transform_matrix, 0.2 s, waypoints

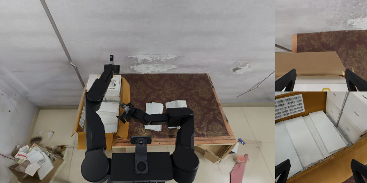R 396 118 282, 43 71 -56, 86 -50 3, 93. L 766 201 319, 62 -1 -78, -4 -100 -2, 74. Camera -105 36 1309, 55 -3 -83, -2 -100 2
right matrix: 0.260 0.863 0.433 0.396 0.493 -0.505 0.708 0.118 0.830 0.030 -0.557 0.282; gripper: 0.093
left matrix: 0.780 -0.038 0.624 0.766 -0.041 -0.999 -0.010 0.201 0.624 -0.018 -0.781 0.319; gripper: 0.074

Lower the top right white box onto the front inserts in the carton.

right matrix: 0.283 0.837 0.467 0.404 0.451 -0.547 0.706 0.096 0.846 0.011 -0.532 0.287
left matrix: 0.786 -0.034 0.617 0.765 -0.033 -0.999 -0.013 0.199 0.617 -0.011 -0.787 0.306; gripper: 0.075
